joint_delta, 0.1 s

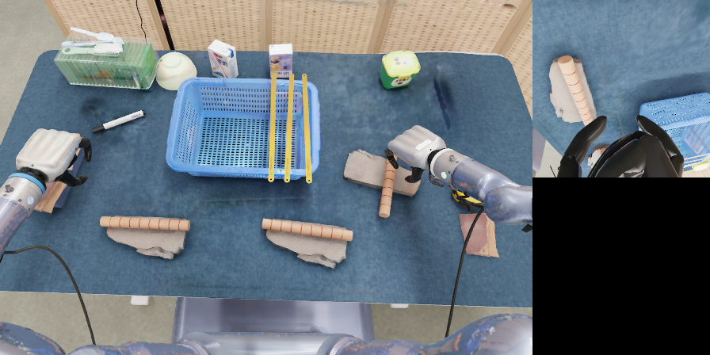R joints 45 -56 9 -100 -51 26 -48, 418 -298 72, -24 19 -95, 86 50 -12, 30, tips -29 97 111, -50 121 134, -46 76 90, -56 72 72, -63 75 50. L joints -27 -50 -5 -111 61 59 20, 386 385 160, 12 -43 -89, 98 -10 18, 30, tips 22 95 113, 47 120 135, 39 78 83, 46 78 64, 56 80 46. Camera 18 2 826, 46 1 -89, 0 -100 -2

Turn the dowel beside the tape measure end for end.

R600502422443762596443509t500500500i500500500 L500500500500500500500506t500500499
